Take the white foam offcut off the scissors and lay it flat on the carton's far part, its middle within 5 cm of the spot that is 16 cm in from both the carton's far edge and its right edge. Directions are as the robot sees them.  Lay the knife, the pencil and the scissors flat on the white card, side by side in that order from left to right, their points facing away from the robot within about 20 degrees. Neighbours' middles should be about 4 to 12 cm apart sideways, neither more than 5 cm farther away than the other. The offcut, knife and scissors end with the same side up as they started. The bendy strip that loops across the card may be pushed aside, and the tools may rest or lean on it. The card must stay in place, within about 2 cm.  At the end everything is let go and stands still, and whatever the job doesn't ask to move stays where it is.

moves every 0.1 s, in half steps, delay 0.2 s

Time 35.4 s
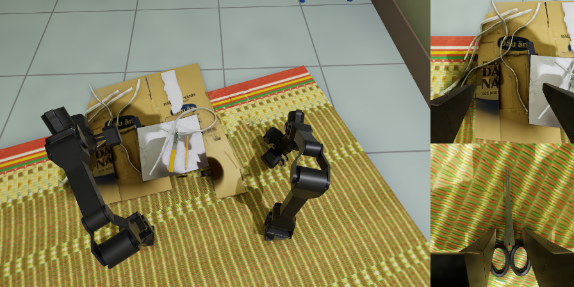C562 R566735360486598516573499568032 L404680348483582555595499532086

R498502498500500500488
hold
R500492498
R502482498
R500466498500500500504
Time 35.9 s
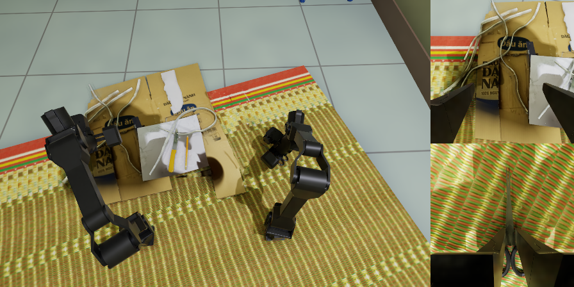C562 R565735360486598517573499568010 L404680348483582555595499532086

R500452500
R500456500
R500464500
R502480502
R502492502
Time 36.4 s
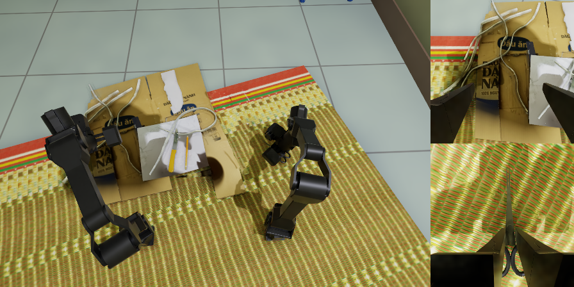C562 R566727360486598516573499568010 L404680348483582555595499532086

hold
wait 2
R494486499500502500500
R490474500
R459466500496510501500
R431466500494516501500
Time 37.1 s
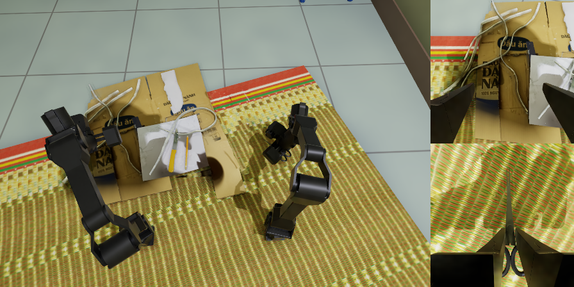C562 R565724360486598516573499568010 L404680348483582555595499532086

R396474502494524501500
R377484502494530501500
R367494502496532501500
R367496502498534500500
R369498502498532500500
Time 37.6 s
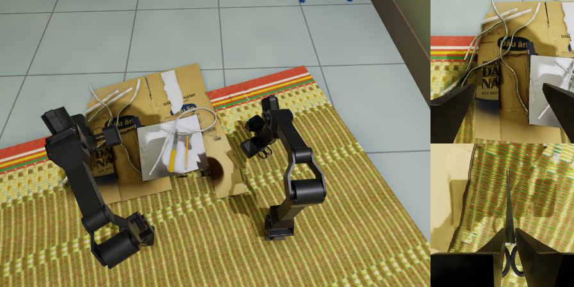C562 R543718361489598514584502554010 L404680348483582555595499532086

R369496504500532500500
R377498502502532500500
R381498503504530503500
R393504503504526503500
R402508503504524503500
